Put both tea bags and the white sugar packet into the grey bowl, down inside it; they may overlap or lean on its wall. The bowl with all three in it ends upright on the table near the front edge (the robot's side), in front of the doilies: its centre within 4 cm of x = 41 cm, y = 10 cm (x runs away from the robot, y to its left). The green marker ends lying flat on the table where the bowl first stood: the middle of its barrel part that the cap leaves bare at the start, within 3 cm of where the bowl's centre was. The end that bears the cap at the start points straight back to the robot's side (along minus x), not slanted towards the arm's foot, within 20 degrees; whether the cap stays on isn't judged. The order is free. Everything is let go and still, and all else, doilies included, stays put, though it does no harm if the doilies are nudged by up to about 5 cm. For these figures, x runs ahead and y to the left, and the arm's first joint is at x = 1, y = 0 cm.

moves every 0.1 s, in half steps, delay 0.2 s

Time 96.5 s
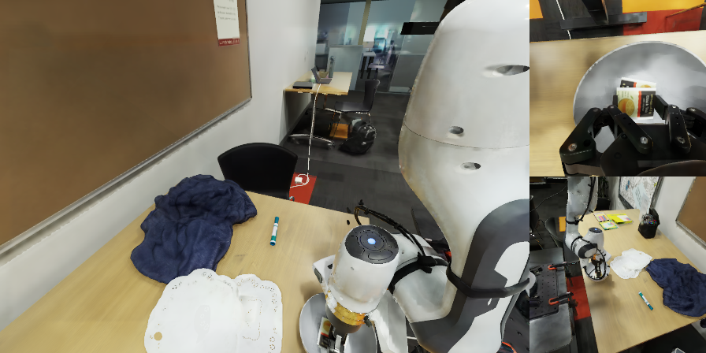C534 R539653303501600501458501409062e568485301

R500496500
R500496500
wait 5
R502500500500500500514
R502498500500500500512
R502498500500500500512
R502498500500500500507
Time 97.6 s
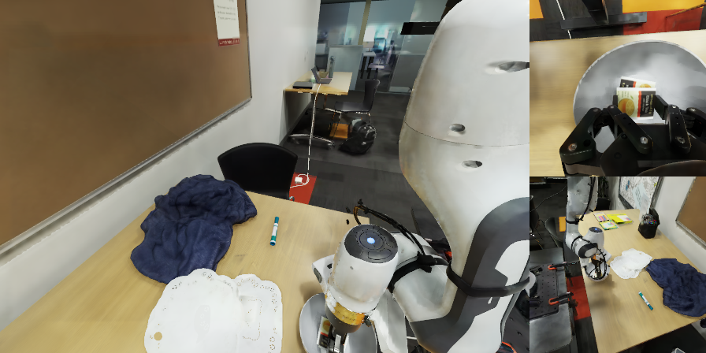C534 R539653303501600501458501409067e568485301

R502464502500504500500
R501430504500506502500
R497384516500530502500
R495348525500550500500
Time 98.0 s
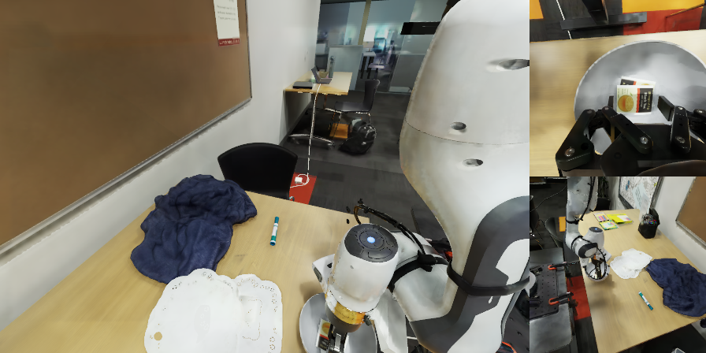C534 R539651303501600501457501410074e570481301

R482368568498568500481
R470400604498576502481
R459448634498580502483
R454488650496580501493
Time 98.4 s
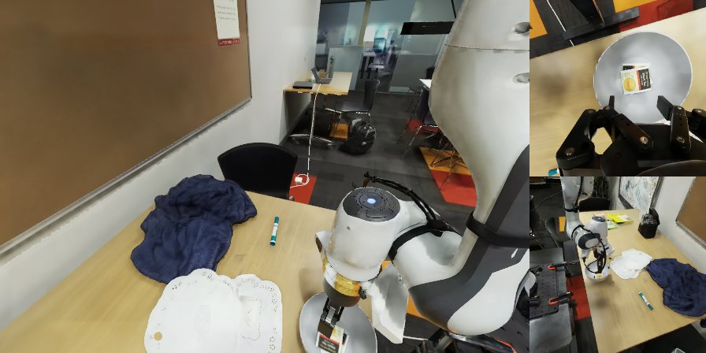C534 R535633312500600501434501425062e579469305

R443514651496580501500
R431526651496580501500
R421534649498580502500
R419538650498580502500
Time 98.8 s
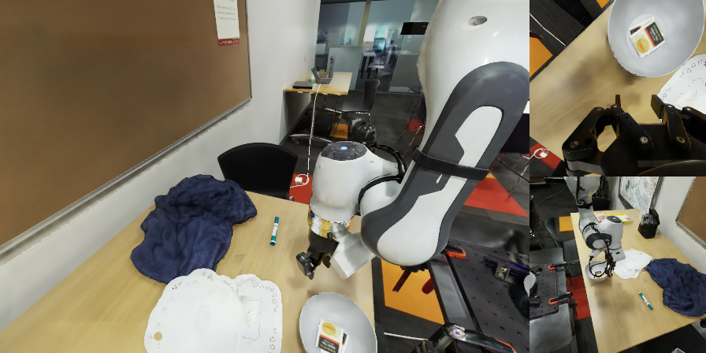C534 R531628337500600501410501457055e584466314

R416540654498580502500
R416542656498580502500
R419548648498566502500
R424554637498550502500
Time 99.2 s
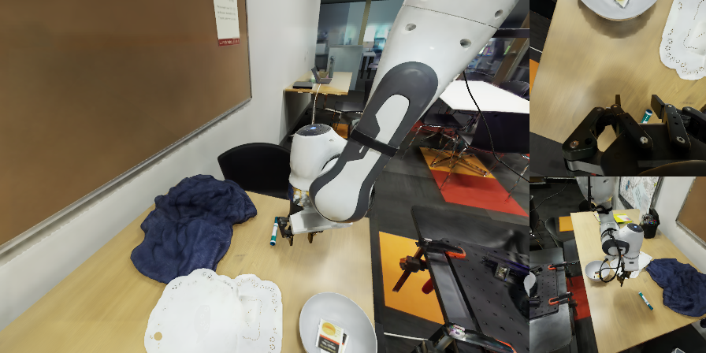C534 R523629360500600500400500496055e581473322

R428572620498530502500
R432588606498516502500
R439600587498508502500
R444606572
